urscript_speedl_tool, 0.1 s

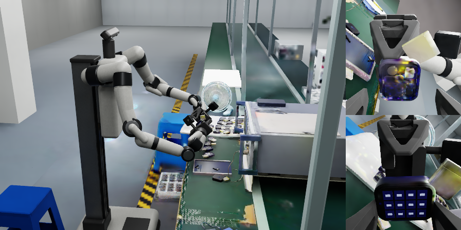R 150 692 1729, 13 0 99, 70 -70 -9, 48. L 147 686 1770, -13 -1 -99, -70 -71 9, 61. Camera 828, 0 34 94, 100 0 0

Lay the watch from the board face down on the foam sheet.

speedl(in_tool([0.000, 0.000, 0.000, 0.00, 0.00, 0.00]), a=5) # right
rq_move(150) # right
speedl(in_tool([0.007, -0.001, 0.020, 0.00, 0.00, 0.00]), a=5) # left
rq_move(78) # left
